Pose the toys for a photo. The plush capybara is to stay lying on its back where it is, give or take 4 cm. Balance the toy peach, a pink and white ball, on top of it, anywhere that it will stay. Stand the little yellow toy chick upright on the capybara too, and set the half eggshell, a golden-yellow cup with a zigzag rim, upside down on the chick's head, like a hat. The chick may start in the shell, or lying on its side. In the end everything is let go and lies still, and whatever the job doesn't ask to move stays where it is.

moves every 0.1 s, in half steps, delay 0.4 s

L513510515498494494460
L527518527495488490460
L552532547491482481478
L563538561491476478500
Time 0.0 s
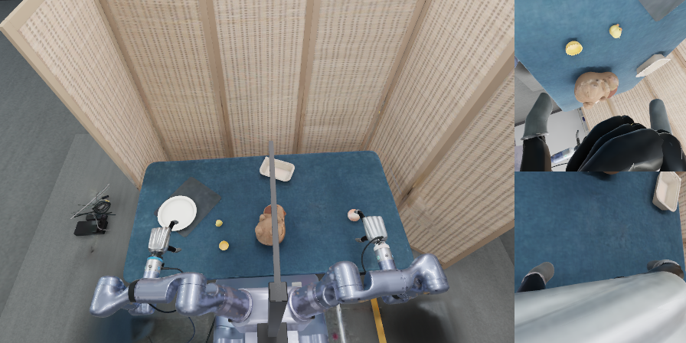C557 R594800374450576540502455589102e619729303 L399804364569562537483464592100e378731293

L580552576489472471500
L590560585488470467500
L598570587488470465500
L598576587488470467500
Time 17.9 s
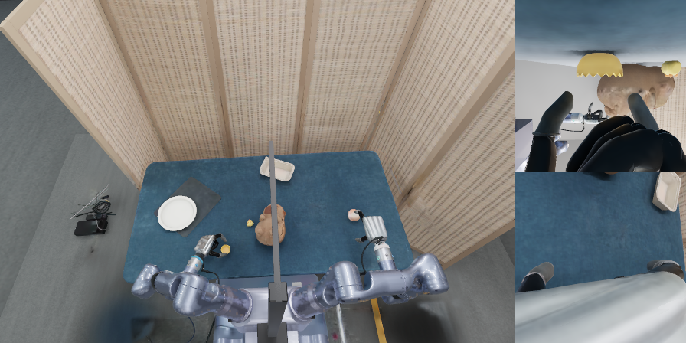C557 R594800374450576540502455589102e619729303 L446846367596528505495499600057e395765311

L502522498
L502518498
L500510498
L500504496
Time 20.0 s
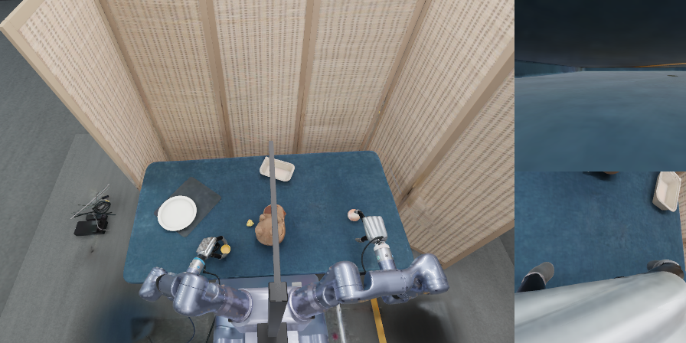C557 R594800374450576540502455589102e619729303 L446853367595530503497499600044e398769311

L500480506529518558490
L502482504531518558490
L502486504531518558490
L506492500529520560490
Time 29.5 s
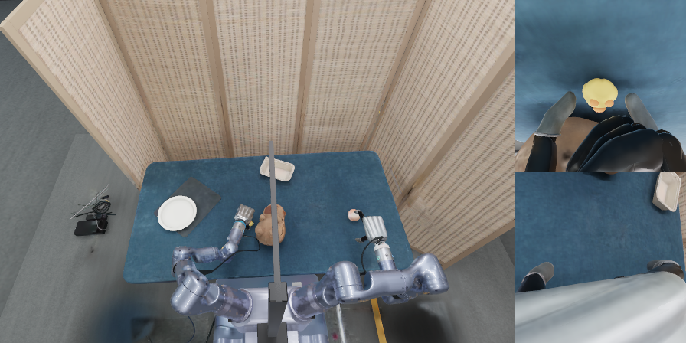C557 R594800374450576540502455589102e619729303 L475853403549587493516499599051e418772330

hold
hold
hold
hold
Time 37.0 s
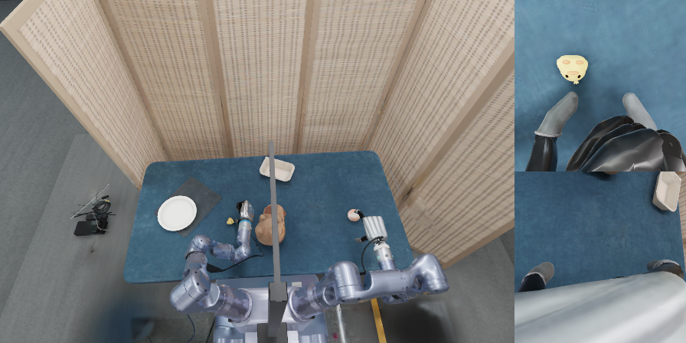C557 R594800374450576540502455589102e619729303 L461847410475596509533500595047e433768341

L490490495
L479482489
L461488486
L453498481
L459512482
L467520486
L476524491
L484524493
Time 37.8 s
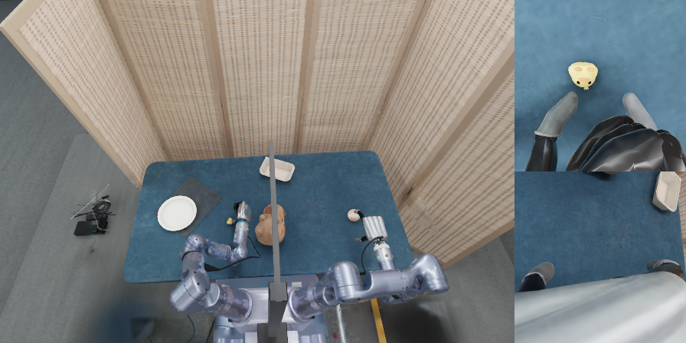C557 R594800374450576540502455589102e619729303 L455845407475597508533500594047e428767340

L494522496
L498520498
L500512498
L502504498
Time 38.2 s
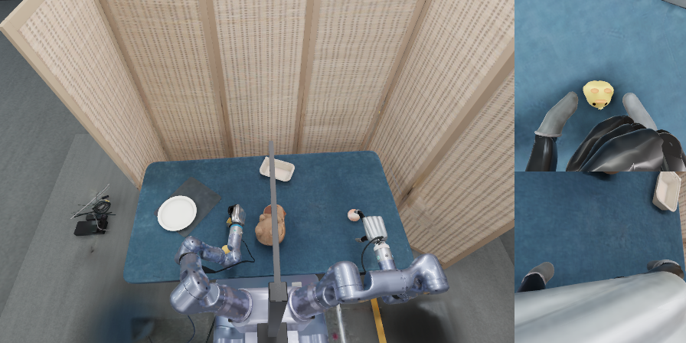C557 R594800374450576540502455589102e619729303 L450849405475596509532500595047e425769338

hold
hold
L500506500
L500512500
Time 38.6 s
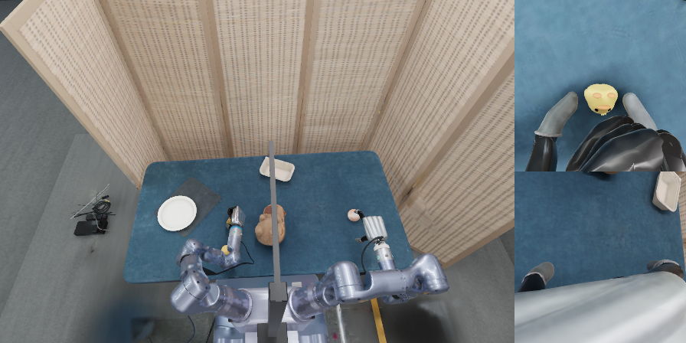C557 R594800374450576540502455589102e619729303 L450852405475596508532500595047e426770337

L500512498
L500512498
L500510498
L500508498
hold
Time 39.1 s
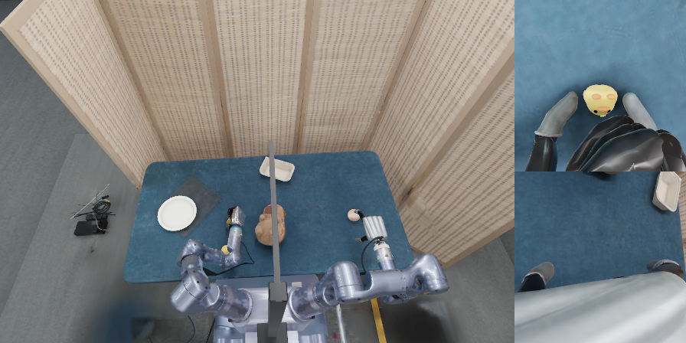C557 R594800374450576540502455589102e619729303 L450853405475596509532500595047e427771337

hold
hold
hold
L502500500500500500460
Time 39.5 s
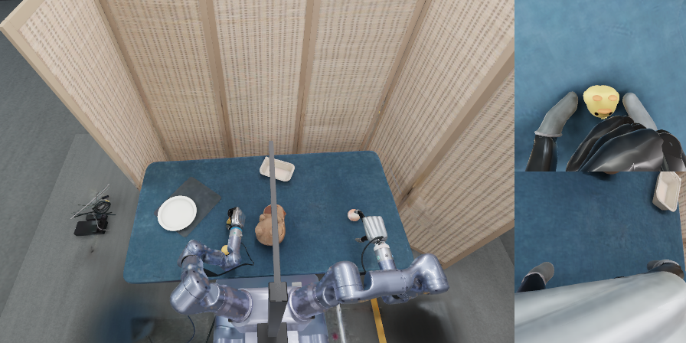C557 R594800374450576540502455589102e619729303 L450854405475596509532500595047e428772336

L502500500500500500460
L500500500500500500472
L500500500500500500477
L500498502502500500477
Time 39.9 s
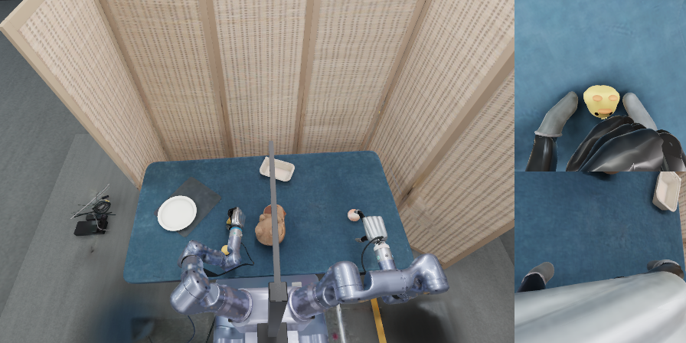C557 R594800374450576540502455589102e619729303 L450855405475596509533500595032e428772336

L500498502502500500477
hold
hold
hold
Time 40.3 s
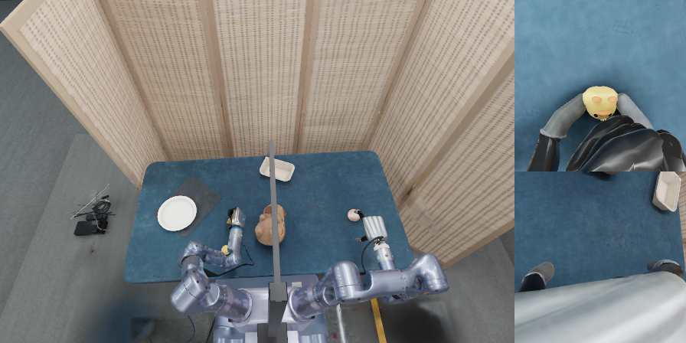C557 R594800374450576540502455589102e619729303 L450855405475596509533500595028e428772336

hold
L502480498
L504460498
L512434497497496482490
L518418493494494464490
L529408487493490450490
L537410482491488439490
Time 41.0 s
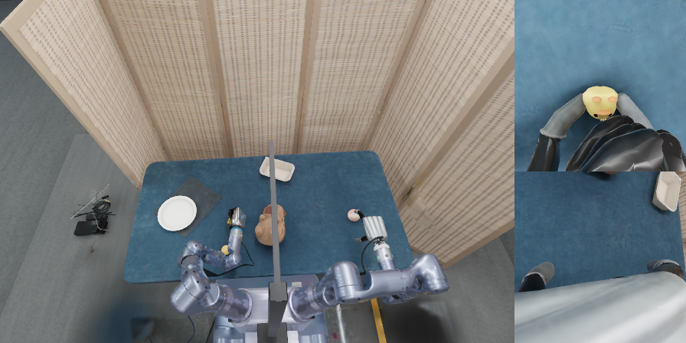C557 R594800374450576540502455589102e619729303 L451851404475596509533500594028e424769337

L547420478489488433490
L549432475489488433490
L552444473489488433490
L556452473489490433490
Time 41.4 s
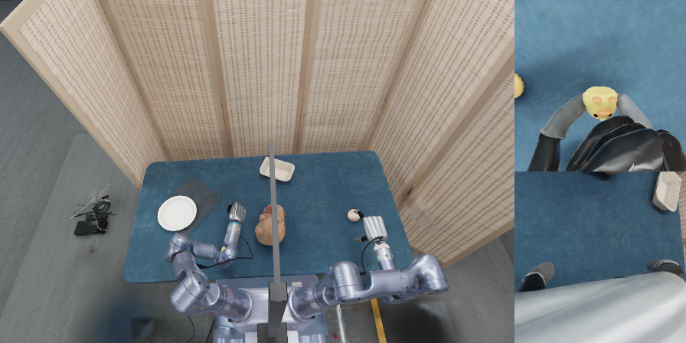C557 R594800374450576540502455589102e619729303 L458835401509600503526495596028e413760338

L556460471489490433490e464506456
L556466471489490433490e473520450
L556476471489490435490
L558482469487490435490
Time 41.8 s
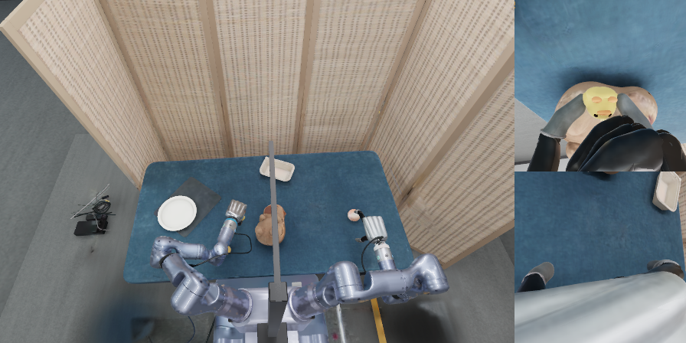C557 R594800374450576540502455589102e619729303 L469823395556583498514493599028e402757331

L556490469489490439490
L550496473491490443490
L543502476493492452490
L537506480494494462490
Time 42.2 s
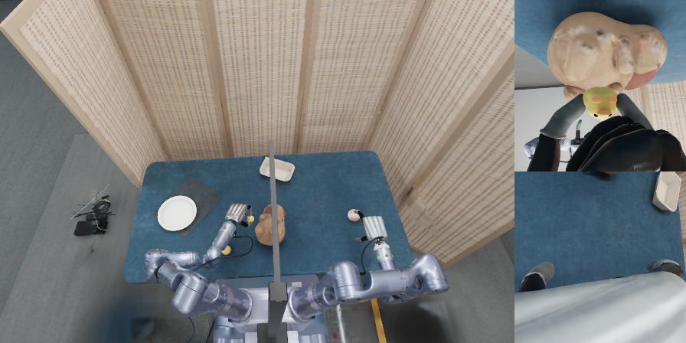C557 R594800374450576540502455589102e619729303 L481817389589547499503497600028e398763320

L531512486495496474490
L527518487497498484490
L515514491498500494490
L506506496
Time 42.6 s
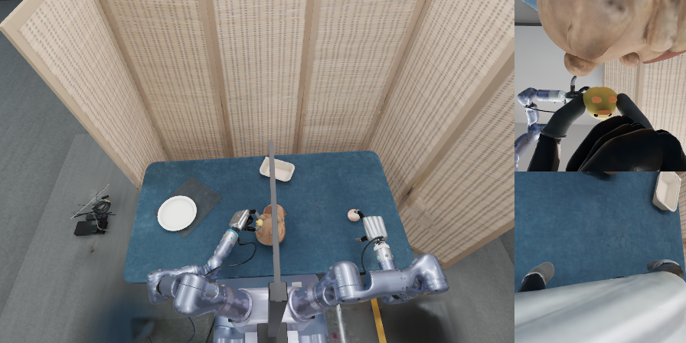C557 R594800374450576540502455589102e619729303 L490817384599512504496503600028e401773307

hold
hold
L498506500
L498512498
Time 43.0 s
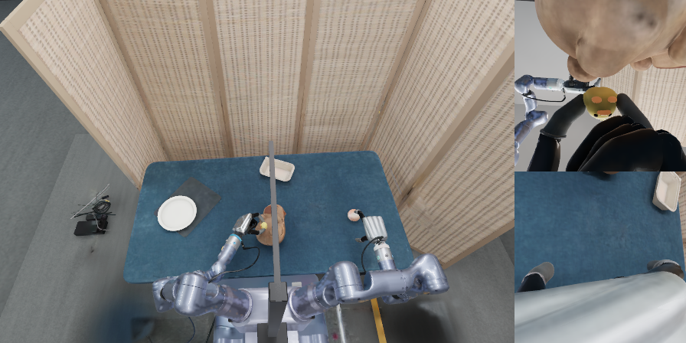C557 R594800374450576540502455589102e619729303 L493819383600505504495505600028e404777303

L498514498
L500514496
L500514498
L502512498
L502510498e499498514
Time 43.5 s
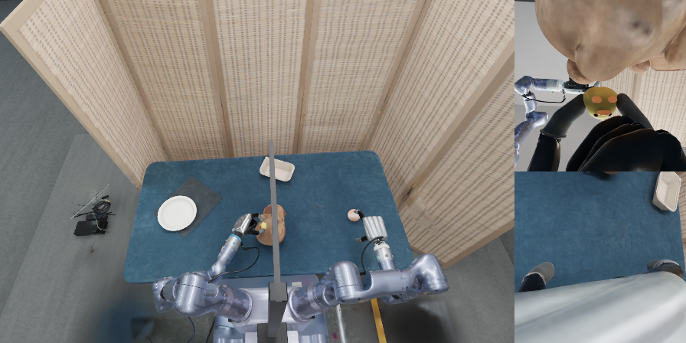C557 R594800374450576540502455589102e619729303 L493820383600505505495505600028e404777303

L502510498e499496516
L498510500
L496510502
L500510500
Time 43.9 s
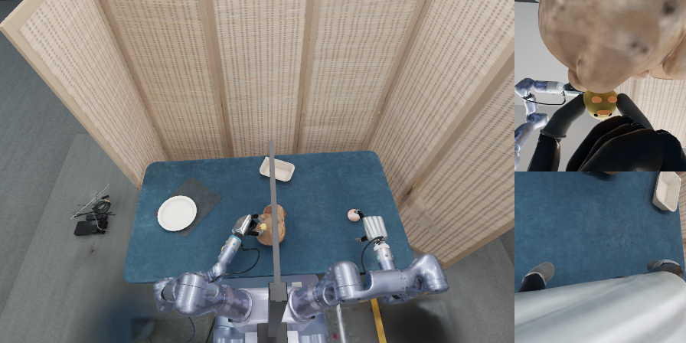C557 R594800374450576540502455589102e619729303 L493823383600504505495505600028e405778303

L500510500
L502506500
L502504500
Le499496514
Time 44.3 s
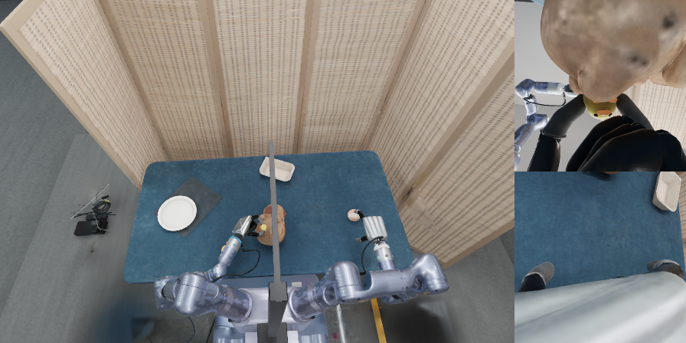C557 R594800374450576540502455589102e619729303 L492825383600505505495505600028e405778304

Le497496514
hold
hold
hold
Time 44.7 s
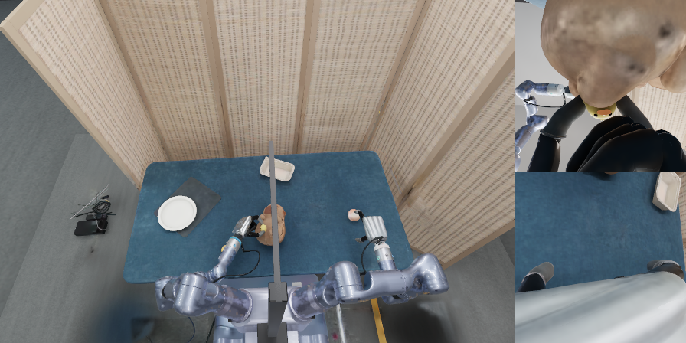C557 R594800374450576540502455589102e619729303 L493825383600505505495505600028e406778305

L498504498
L498506498
L498506498
L500500500
hold
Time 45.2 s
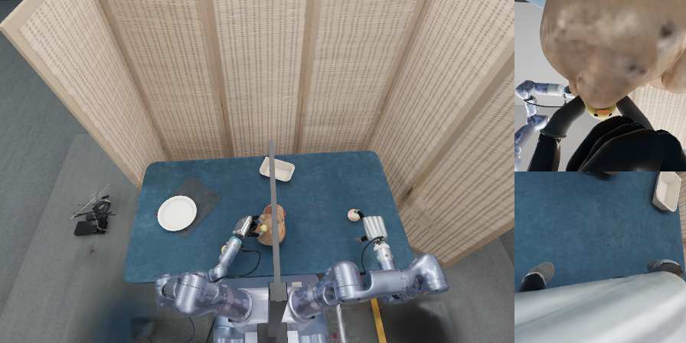C557 R594800374450576540502455589102e619729303 L493826383600505504495505600028e405777306

hold
hold
hold
L500500500500500500529
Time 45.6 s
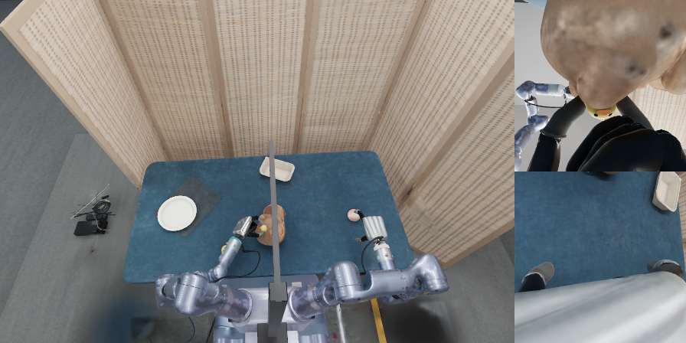C557 R594800374450576540502455589102e619729303 L493826382600505504495505600028e405777306

L500498500500500500529
L500498500500500500522
L500498500500500500507
hold
hold
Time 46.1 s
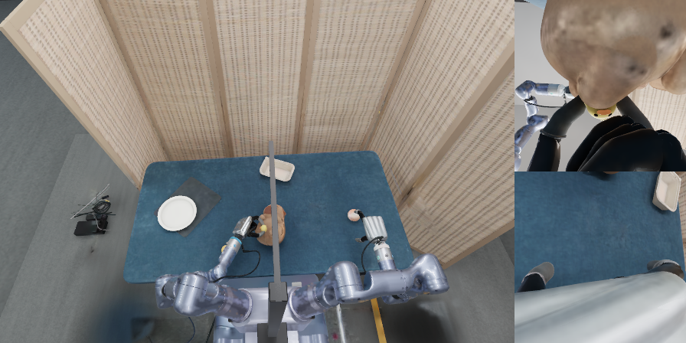C557 R594800374450576540502455589102e619729303 L493826382600505504495505600042e405777306

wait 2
L500500500500500500517
L500500500500500500517
L500500500500500500511
L500500500500500500505
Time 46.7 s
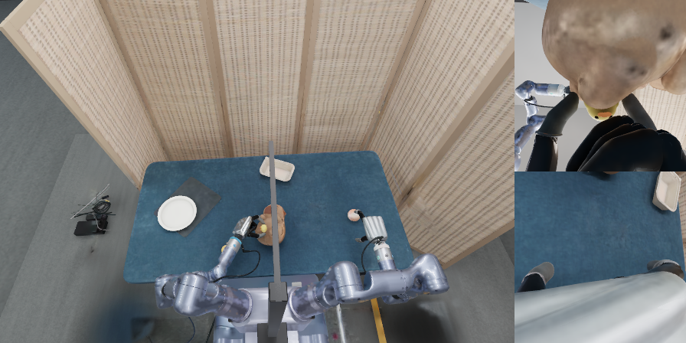C557 R594800374450576540502455589102e619729303 L493826382600505504495505600045e405777306

hold
hold
hold
hold
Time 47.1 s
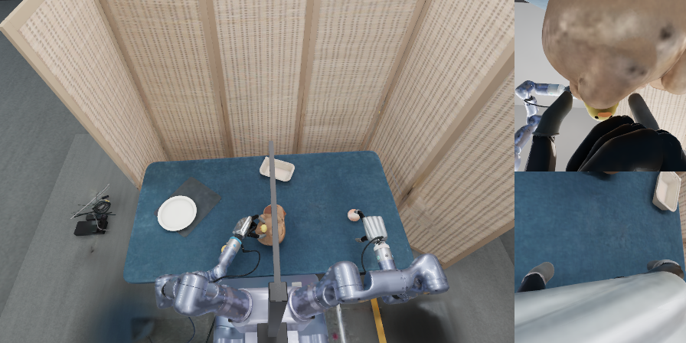C557 R594800374450576540502455589102e619729303 L493826382600505504495505600059e405777306

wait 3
L490484499
L480468501500498502500
L450474493501494510500
L427486484501492516500
L401514473499490522500
L390532466499488526500
L386552460499488528500
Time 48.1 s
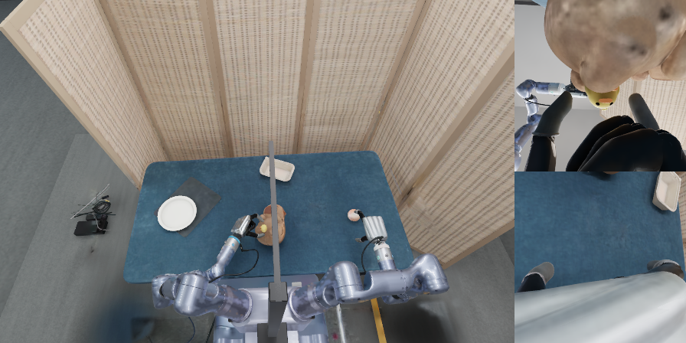C557 R594800374450576540502455589102e619729303 L489821382600508505494504600059e401774304

L390556460499488526500
L400564463499490524500
L410566467499490522500e493492478
L431564472499494518500e503502488
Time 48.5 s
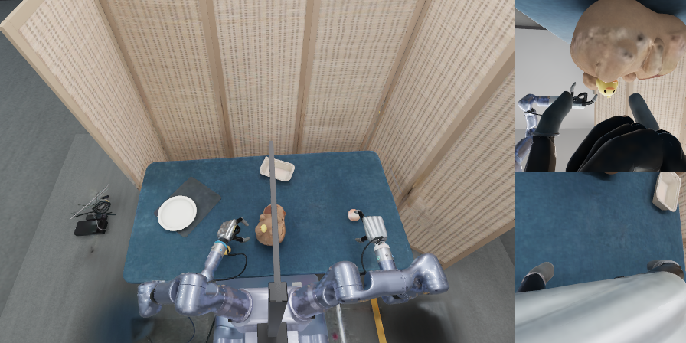C557 R594800374450576540502455589102e619729303 L468826376596525513486503599059e394768296

L447560479501496514500
L471554486502498508500
L486548491
L498526496
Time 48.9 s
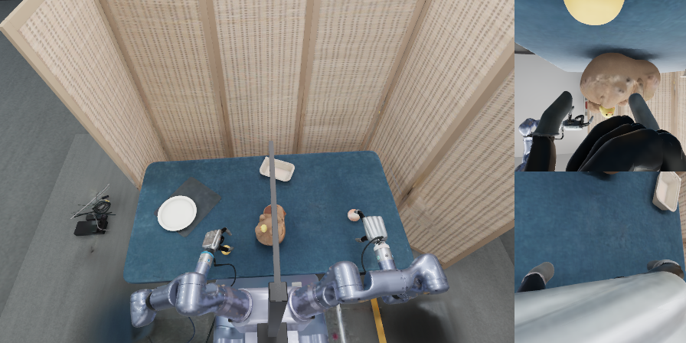C557 R594800374450576540502455589102e619729303 L450839369590539518480501598059e392766290

L500508498
hold
hold
hold
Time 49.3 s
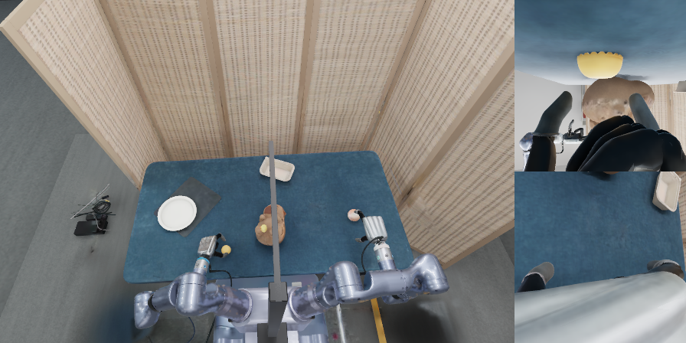C557 R594800374450576540502455589102e619729303 L446848367589542520478500598059e394769290

L502506500
L504512500
L504514500
L504514500
L502514500
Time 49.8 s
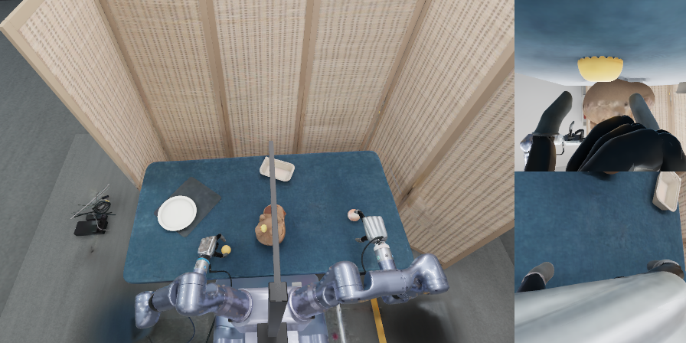C557 R594800374450576540502455589102e619729303 L446848367589542520479500598059e395769290

L504512500
L502514500
L502514500
L502514500
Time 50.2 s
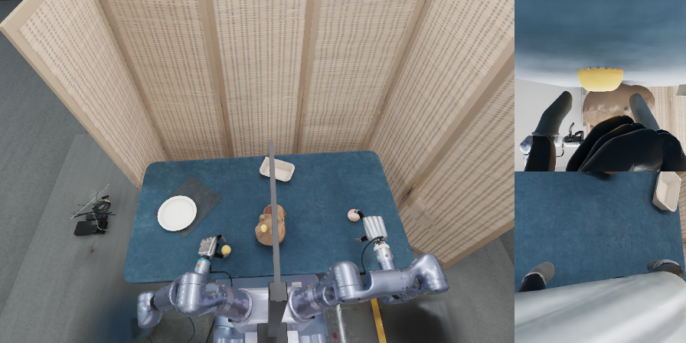C557 R594800374450576540502455589102e619729303 L446851367589542520479500598059e396771290

L504510500
L502510500
L502506500
hold
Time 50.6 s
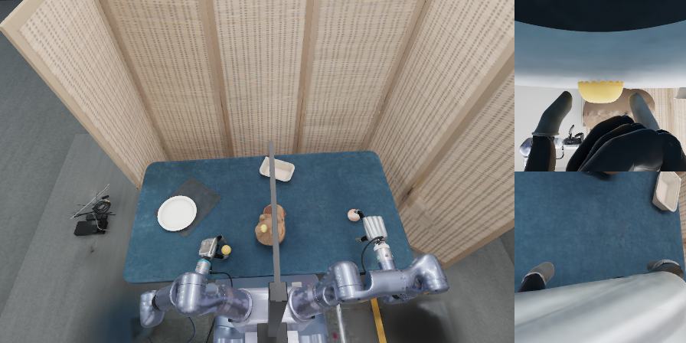C557 R594800374450576540502455589102e619729303 L446854367589542520479500598059e397772291

hold
hold
hold
hold
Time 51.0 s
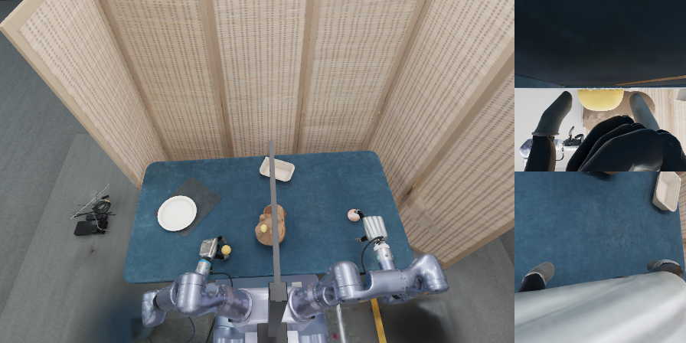C557 R594800374450576540502455589102e619729303 L446855367589542520479500598059e398773291

L500502500500500500460
L500502500500500500460
L500500500500500500460
L500500500500500500465
L500500500498500500465
L500500500498500500465
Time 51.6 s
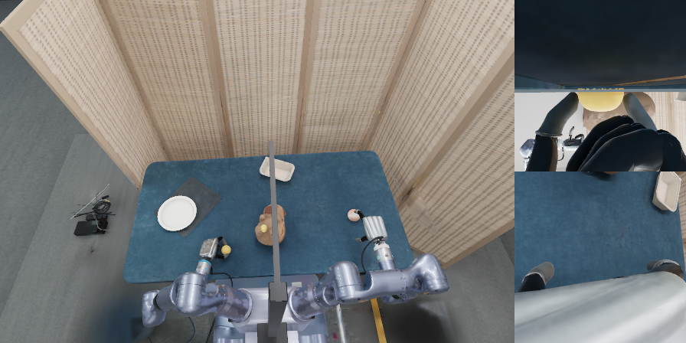C557 R594800374450576540502455589102e619729303 L446855368589542520479499598040e398773292

hold
hold
hold
hold
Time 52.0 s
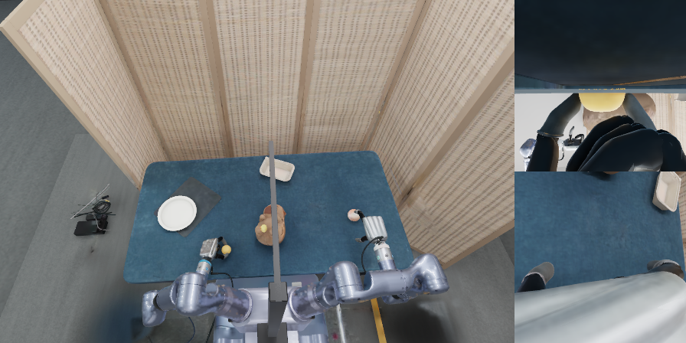C557 R594800374450576540502455589102e619729303 L447855367589542519479500598040e398773292

hold
hold
hold
L502478500
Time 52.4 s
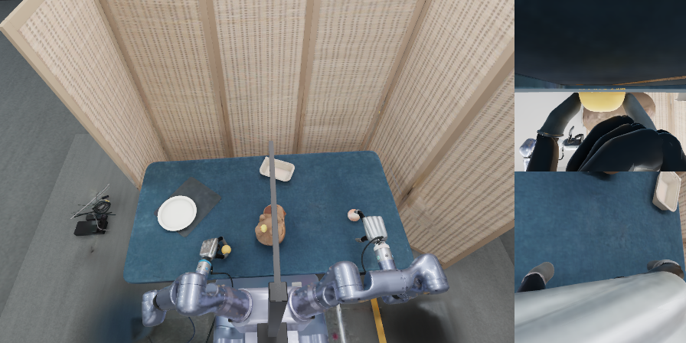C557 R594800374450576540502455589102e619729303 L446855367589542519479500598040e398773291

L504454502
L514424507502502498490
L524410507500506498490
L551394517500512498490
L569386522500516498490
L595390531502520494490
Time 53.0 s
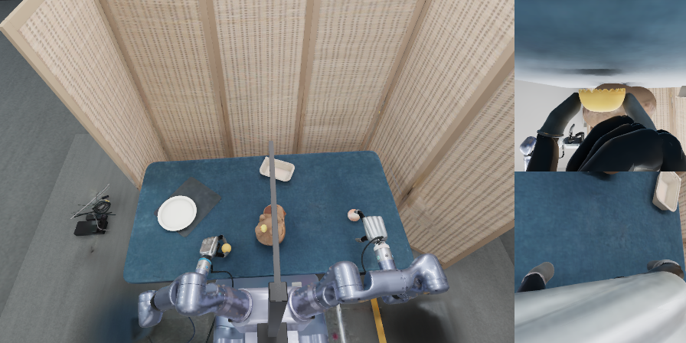C557 R594800374450576540502455589102e619729303 L448847368588543518480500598040e394769291

L606402534502522494490
L614424534500522494490
L614438536500522494490
L602464533500520496490
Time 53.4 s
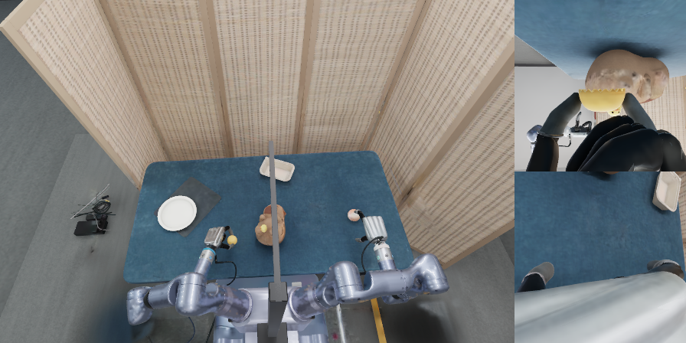C557 R594800374450576540502455589102e619729303 L461826372590543509491499600040e390763296

L595478531502518498490e541502590
L569500524500512498490
L551510517500508498490
L524512507
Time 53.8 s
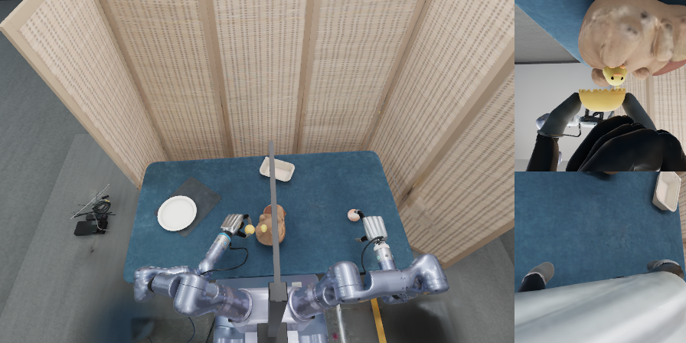C557 R594800374450576540502455589102e619729303 L483814379591541494507498600040e393762312

L510504501
hold
hold
L502508502
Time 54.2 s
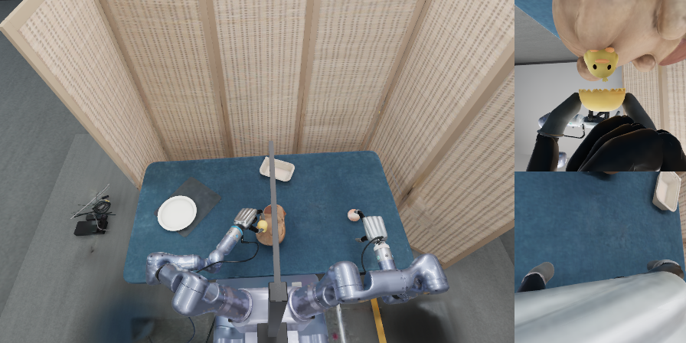C557 R594800374450576540502455589102e619729303 L493815383590541488514498599040e399763322

L502514502
L500514500
L500514498
L500516500
L500514500
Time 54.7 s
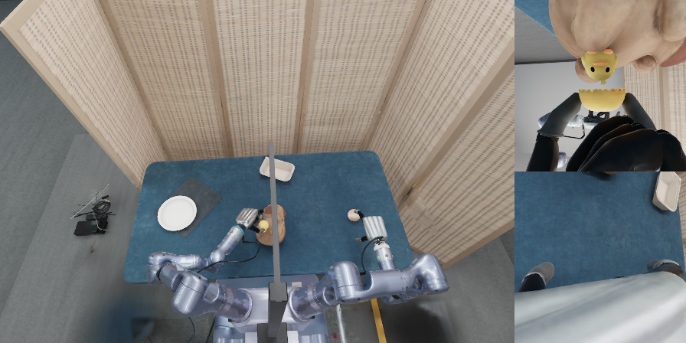C557 R594800374450576540502455589102e619729303 L493816383591541489513498599040e400764322

L500514498
L500516498
L500516498
L500514500
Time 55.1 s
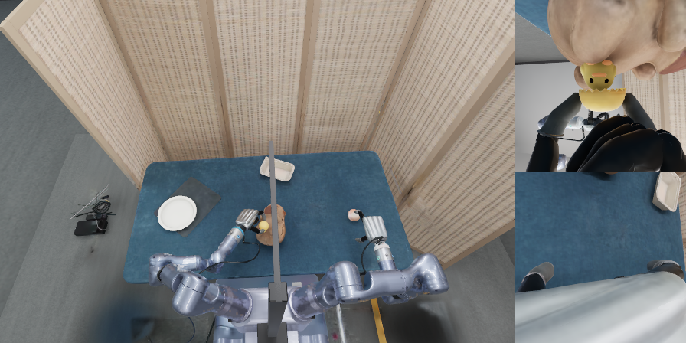C557 R594800374450576540502455589102e619729303 L493818383591541489513498599040e400766321

L502512498
L500512498
L500510498
L500508500
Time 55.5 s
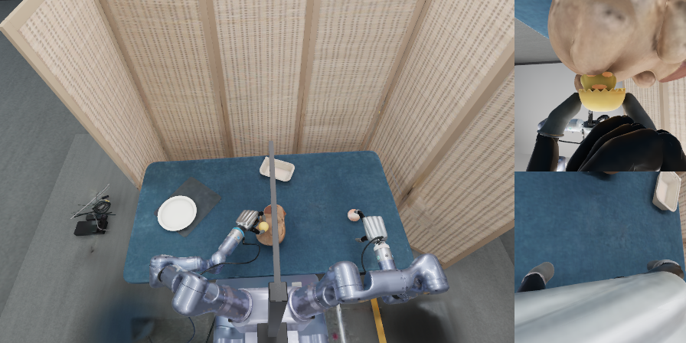C557 R594800374450576540502455589102e619729303 L493821383591541489513498599040e401767320

L500508498
L500506498
L500504498
L500500500
